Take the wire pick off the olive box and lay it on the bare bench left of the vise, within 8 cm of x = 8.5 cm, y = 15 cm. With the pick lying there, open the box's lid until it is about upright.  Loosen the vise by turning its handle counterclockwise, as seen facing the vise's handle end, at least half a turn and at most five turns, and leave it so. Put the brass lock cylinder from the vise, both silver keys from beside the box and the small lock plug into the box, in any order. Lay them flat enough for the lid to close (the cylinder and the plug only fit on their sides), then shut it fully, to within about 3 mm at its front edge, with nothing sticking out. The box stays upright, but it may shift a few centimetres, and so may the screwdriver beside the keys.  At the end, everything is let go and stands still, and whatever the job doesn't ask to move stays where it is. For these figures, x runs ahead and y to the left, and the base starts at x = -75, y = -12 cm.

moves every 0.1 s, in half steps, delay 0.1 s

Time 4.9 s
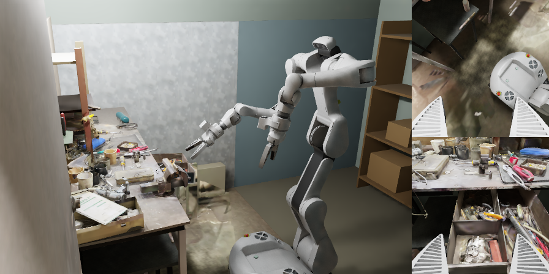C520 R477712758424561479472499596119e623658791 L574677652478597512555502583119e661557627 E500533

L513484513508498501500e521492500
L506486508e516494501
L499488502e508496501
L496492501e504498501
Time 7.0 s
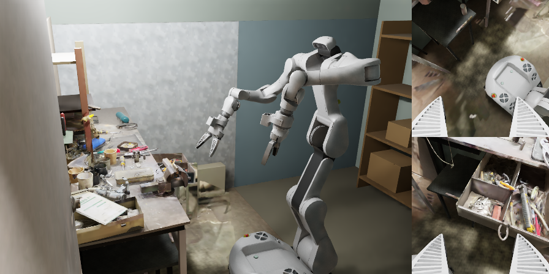C520 R503715774453584472435488575119e607646839 L576675654478596515554499584119e665555627 E500533

R552510565519490487500e485456552
R528504545513496492500e488470530
R507498519505498497500e492486512
R496496505
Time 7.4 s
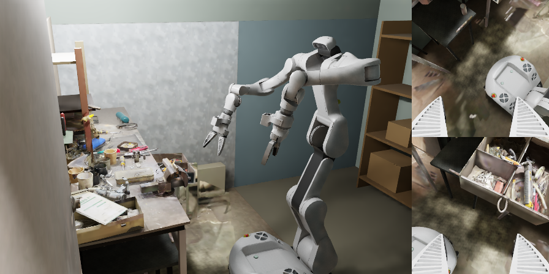C520 R511717783460589478431486571119e605639847 L576675654478596515554499584119e665555627 E500533

R495496503
R496496501
R494496500
R494496500
R494496500
R496498501
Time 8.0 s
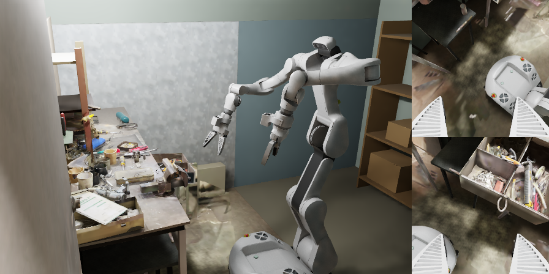C520 R511717783460589478431486571119e605639848 L576675654478596515554499584119e665555627 E500533

hold
hold
R500498494e497502497
R499492477499496502500e492500493
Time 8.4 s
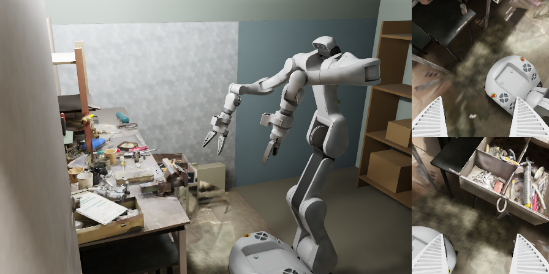C520 R510716783459589478431486571119e605639847 L576675654478596515554499584119e665555627 E500533

R501482452496492501500e482496492
R505474426494488500500e472490489
R500462410492484504500e462484488
R499450399492482506500e456478486
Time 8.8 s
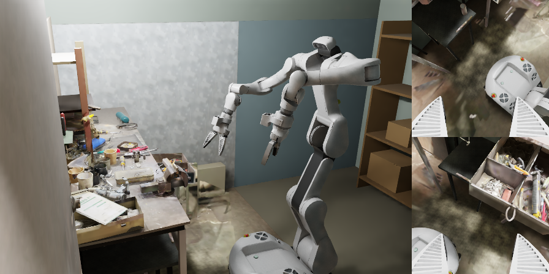C520 R512714773461588474427487567119e601638846 L576675654478596515554499584119e665555627 E500533

R505442392491480503500e449472483
R509436387492478504500e444466484
R514432391492478504500e440458483
R517428401494478504500e441452487
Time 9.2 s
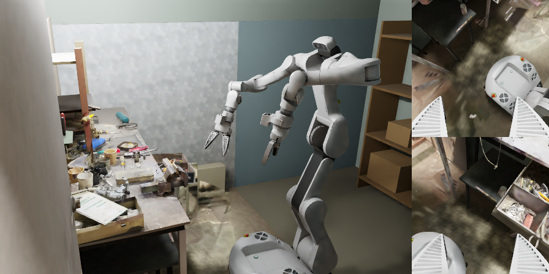C520 R516705752465586464418490556119e592632843 L576675654478596515554499584119e665555627 E500533

R522430413496480505500e442444490
R526432424497482503500e444436492
R527436443499484502500e447430495
R527438462502486501500e451424497
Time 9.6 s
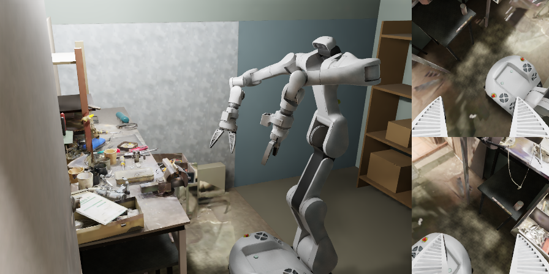C520 R525696736471586458410492544119e582622841 L577675654478596515554499584119e665555627 E500533

R526442479504488501500e458420501
R523446495506492500500e463416505
R520450509507498498500e470414507
R514452521507502498500e479414512
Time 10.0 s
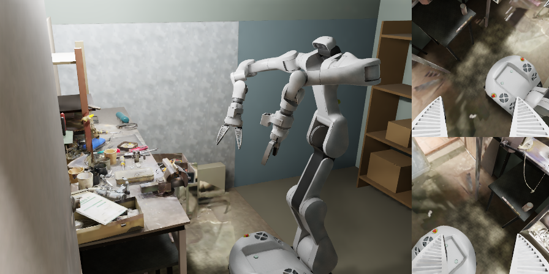C520 R535689734478589461407494537119e574605842 L577675654478596515554499584119e665555627 E500533

R512456533509504499500e487416515
R509456543509508499500e494418517
R508458547507512498500e501422521
R507460551508514496500e508426521
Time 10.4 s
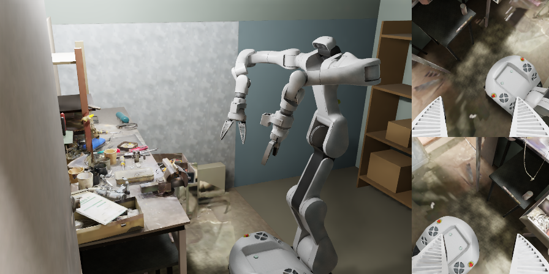C520 R541684744481593469409495541119e573590846 L577675654478596515554499584119e665555627 E500533

R507460551508516496500e510432520
R506462548506516496500e514438521
R509466545503516497500e518446523
R506468540503516497500e520454521
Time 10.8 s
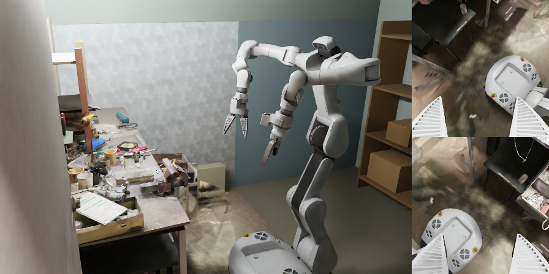C520 R545680755483595476414497551119e575579850 L577675654478596515554499584119e665555627 E500533

R508470534503516497500e518460516
R507476530503514497500e516468516
R508480521501510498500e515476513
R506486514501508498500e513482511
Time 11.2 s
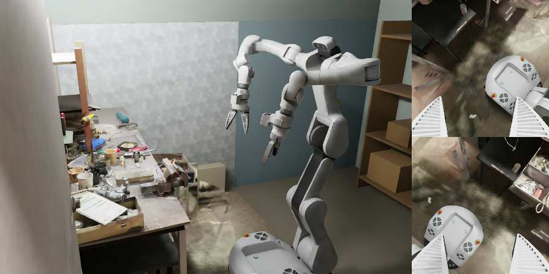C520 R547676762483596480419498558119e578572853 L577675654478596515554499584119e665555627 E500533

R504490508e506488506
R503496505e503496503
R504500501
R504500501
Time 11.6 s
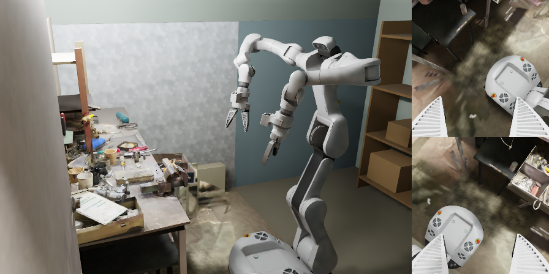C520 R547675763483596480420498560119e579571854 L577675654478596515554499584119e665555627 E500533

R504502501
R504502501
R504502501
hold
B505499500
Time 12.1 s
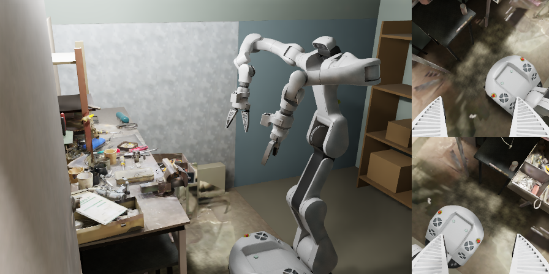C520 R548675763483597480420499560119e579571854 L577675654478596515554499584119e665555627 E500533

B510499500
B515498501
B519498501
B521497501
B522497501
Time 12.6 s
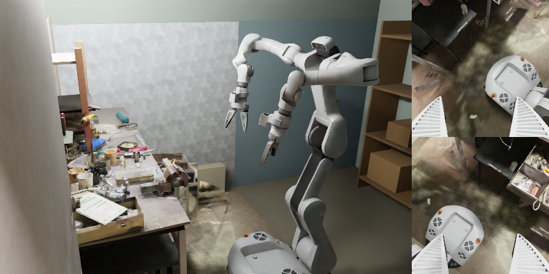C520 R544675762483597480420499560119e576571853 L573675653478596515554499584119e662555626 E500533

B522497501
B522497501
B522497502
B522497502
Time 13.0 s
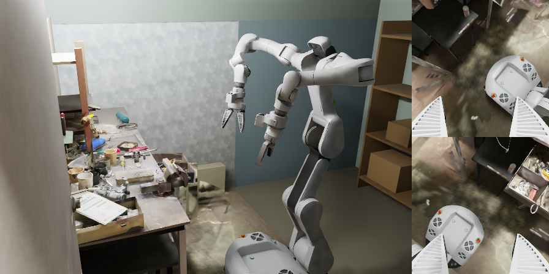C520 R540675761483597480420499560119e572571852 L569675652478596515554499584119e658555625 E500533

B522497502
B522496501
B522496501
B522496501
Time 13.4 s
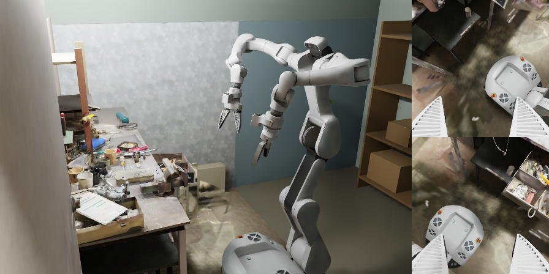C520 R535675759483597480420499560119e566571851 L564675651478596515554499584119e653555624 E500533

B522497502
B522497502
B522497502
B522497502
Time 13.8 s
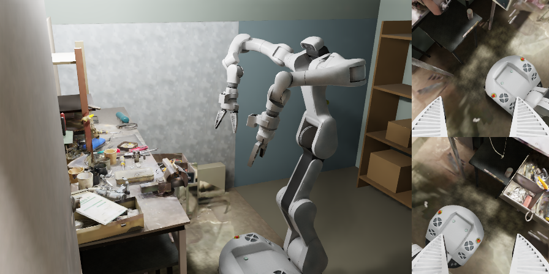C520 R530675758483597480420499560119e562571850 L560675650478596515554499584119e649555623 E500533

B522496501
B523496501
B523496502
B523497502
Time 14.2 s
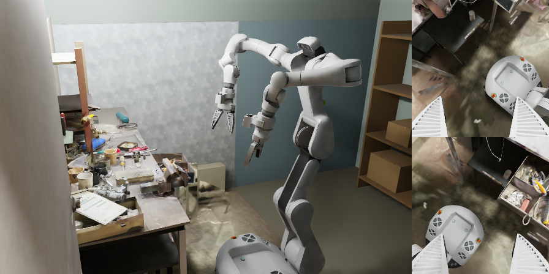C520 R525675757483597480420499560119e556571848 L554675649478596515554499584119e643555622 E500533

B522497502
B522497501
B522497501
B522496501
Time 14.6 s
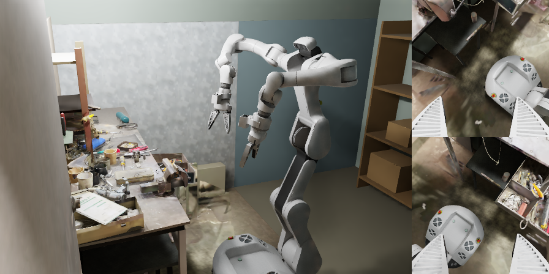C520 R520675756483597480420499559119e551571847 L550675647478596515553499585119e639555621 E500533

B522496502
B522496502
B522497502
B522497501
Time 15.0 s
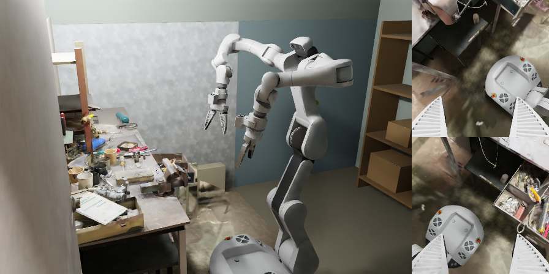C520 R514675754484597480419499559119e545571846 L545675646478596515553499585119e634555620 E500533

B522497501
B522497501
B522497502
B522496502
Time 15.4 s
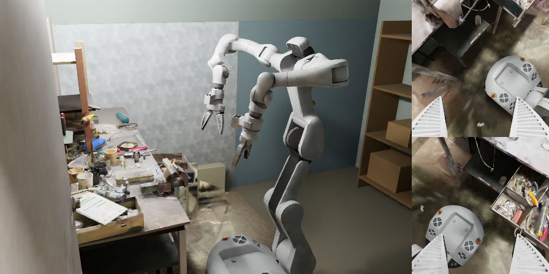C520 R510675753484597480419499559119e541571845 L541675645478596515553499585119e630555619 E500533

B522496502
B522496502
B522496501
B522497501
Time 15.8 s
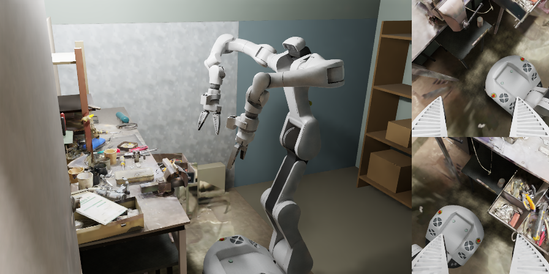C520 R504675751484597480419499559119e535571843 L535675644478596515553499585119e624555618 E500533

B522497501
B522497502
B522497502
B522497502
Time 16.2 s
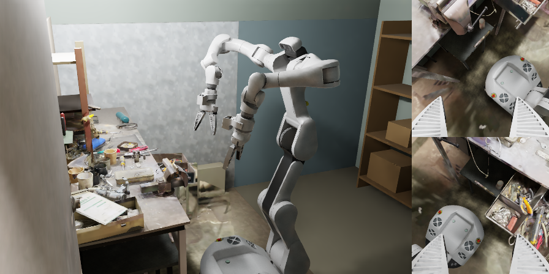C520 R499675750484597480419499559119e529571842 L531675642478596515553499585119e620555616 E500533

B522496502
B522496501
B522496501
B522497501
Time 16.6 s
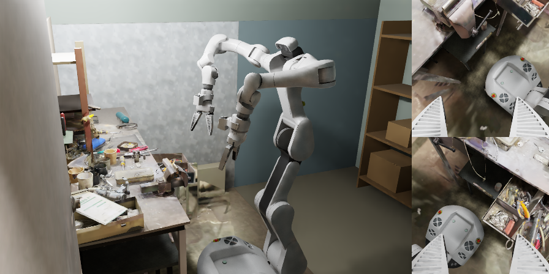C520 R494675749484597480419499558119e524571841 L526675641478596515552499585119e615555615 E500533

B523497502
B522497502
B522497502
B522496501
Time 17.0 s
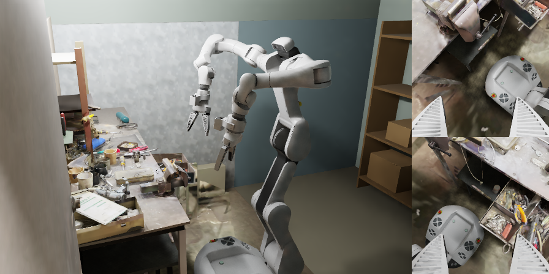C520 R489675747484597480419499558119e519571839 L521675640478596514552499585119e610555614 E500533

B522496501
B522496501
B522496502
B522497502
